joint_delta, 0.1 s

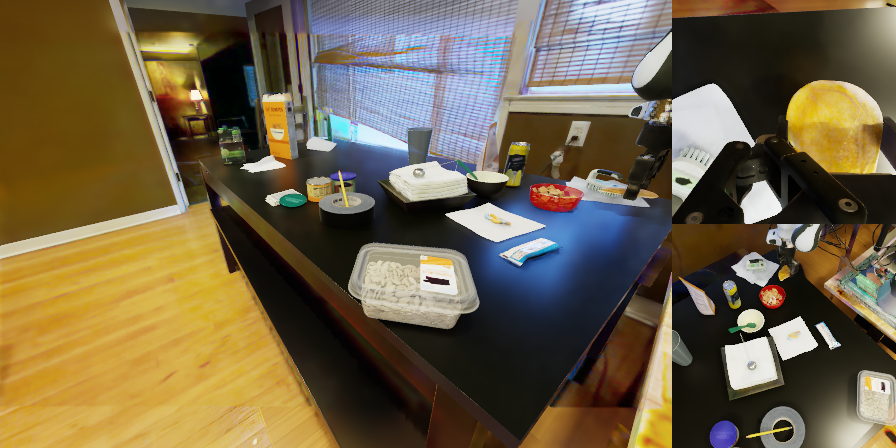R joints -80 26 12 -134 -13 159 -50, 208 -462 61, 0 1 -100, 11 99 1, 67. Camera 167 504 330, 71 -54 -45, -62 -78 -5

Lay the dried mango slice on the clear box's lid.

R514433518420508519521460
